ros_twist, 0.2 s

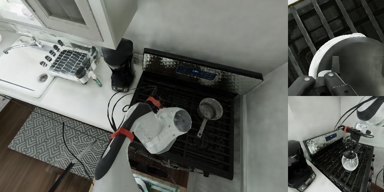R 418 40 212, 18 33 -93, 88 -47 1, 51. Camera 248 16 902, 38 12 -92, 29 -96 -1

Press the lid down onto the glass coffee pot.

twist: {linear: {x: 0.071, y: 0.142, z: 0.002}, angular: {x: -0.88, y: 0.50, z: 0.04}}
gripper: {position: 0.053}
